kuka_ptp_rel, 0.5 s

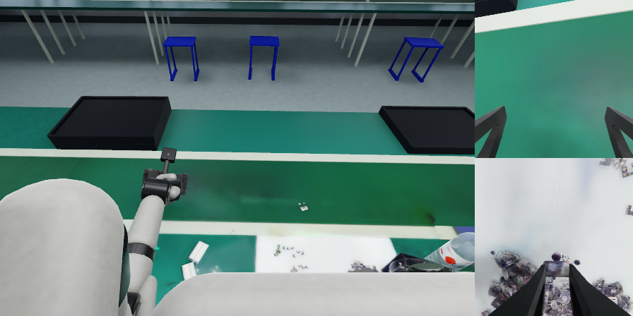R joints -11 80 -70 -121 -28 24 -31, 216 -242 58, -2 12 -99, 98 21 0, 21. L joints 6 15 1 -96 0 40 1, 580 295 108, 71 16 -68, 1 -97 -23, 89. Torso joints 720. Base. Camera 63 59 741, 70 -1 -71, 0 -100 1

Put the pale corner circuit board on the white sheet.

R: PTP_REL {A1 5.52, A2 -2.70, A3 1.38, A4 5.50, A5 0.51, A6 -2.36, A7 5.58}
R: GRIP(16.8)
